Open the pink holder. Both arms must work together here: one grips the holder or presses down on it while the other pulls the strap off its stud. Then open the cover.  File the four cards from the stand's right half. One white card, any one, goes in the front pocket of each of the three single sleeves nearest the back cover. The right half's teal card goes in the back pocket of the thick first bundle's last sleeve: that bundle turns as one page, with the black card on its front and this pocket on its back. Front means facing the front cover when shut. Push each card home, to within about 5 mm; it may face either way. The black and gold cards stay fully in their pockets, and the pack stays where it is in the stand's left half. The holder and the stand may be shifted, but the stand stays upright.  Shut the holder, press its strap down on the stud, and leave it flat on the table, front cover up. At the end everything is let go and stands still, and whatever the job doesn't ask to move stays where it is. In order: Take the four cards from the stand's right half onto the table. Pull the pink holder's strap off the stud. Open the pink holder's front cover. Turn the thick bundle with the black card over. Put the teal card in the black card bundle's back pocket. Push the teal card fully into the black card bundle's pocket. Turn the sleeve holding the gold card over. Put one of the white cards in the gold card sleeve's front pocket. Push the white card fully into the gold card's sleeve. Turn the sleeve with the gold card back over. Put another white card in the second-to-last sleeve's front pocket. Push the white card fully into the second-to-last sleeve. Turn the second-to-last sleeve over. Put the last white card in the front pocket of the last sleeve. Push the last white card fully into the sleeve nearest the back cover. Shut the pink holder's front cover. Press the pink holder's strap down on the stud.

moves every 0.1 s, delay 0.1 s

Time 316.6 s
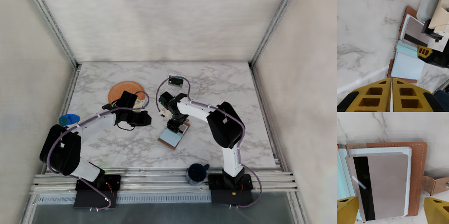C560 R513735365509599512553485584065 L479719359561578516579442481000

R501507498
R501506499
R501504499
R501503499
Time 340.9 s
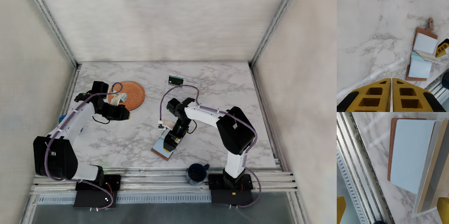C560 R500725328462581455535557574092 L454707359559580513580446473000

R481515496523508487500 L505479493505505496500
R481517497524509487500 L505478497506504495500
R489510511524510486500 L505479499507503496500
R496503527524510486500 L504483502506502497500
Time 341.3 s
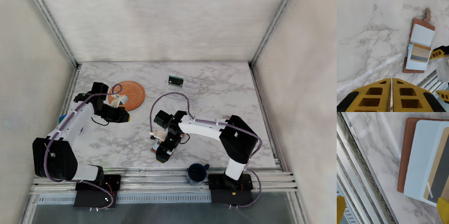C560 R494728320474592471541538583092 L454705356560579510578444471000

R506494547525510485500 L502490503504501498500
R511486560525509485500 L501497502
R511489547519506488500
R513498531511505489500
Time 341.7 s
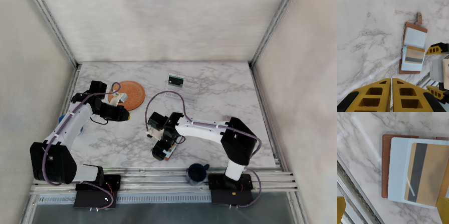C560 R493725329481598493549516586092 L455701357563577513576444467000

R513506517505503490500 L499502501
R509506513503502492500 L499502501
R505505513503502494500
R504505513503502495500
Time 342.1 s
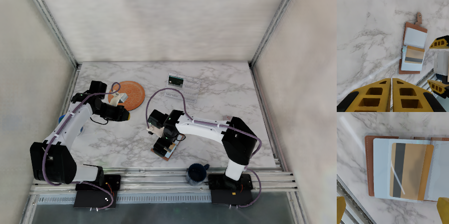C560 R496725332486599498551509586092 L455701357563577513576444467000

R503504511502502496500
R502503507
R501501503
hold
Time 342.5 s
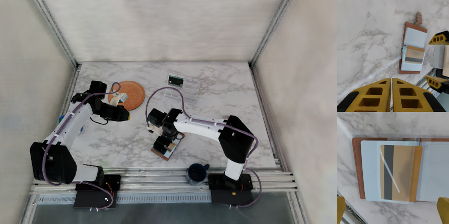C560 R497726335489599501553505585092 L455701357563577513576444467000

hold
hold
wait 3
R499507502500500496479
R498513504500500493479
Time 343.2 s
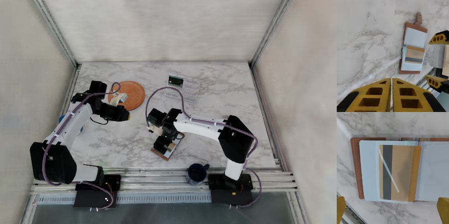C560 R497726335490600501553504585088 L455701357563577513576444467000

R498518505500501491488
R501517503501501491500
R502512502501501492500
R502508500501500495500
